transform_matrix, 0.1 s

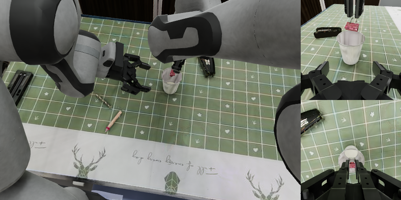R 484 5 151, 0 5 -100, -99 13 1, 11. L 469 101 73, 19 -85 -50, -98 -22 0, 85. Camera 6 -5 812, 45 10 -89, 20 -98 0
right matrix: -0.131 -0.991 0.001 0.484 -0.990 0.131 0.051 0.005 -0.051 0.005 -0.999 0.151; gripper: 0.011
left matrix: 0.107 -0.976 0.191 0.469 -0.484 -0.219 -0.847 0.101 0.868 -0.001 -0.496 0.073; gripper: 0.085

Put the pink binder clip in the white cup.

right matrix: -0.115 -0.993 0.005 0.488 -0.993 0.115 -0.001 0.015 0.000 -0.005 -1.000 0.163; gripper: 0.000
left matrix: 0.107 -0.976 0.191 0.469 -0.484 -0.219 -0.847 0.101 0.869 -0.002 -0.495 0.073
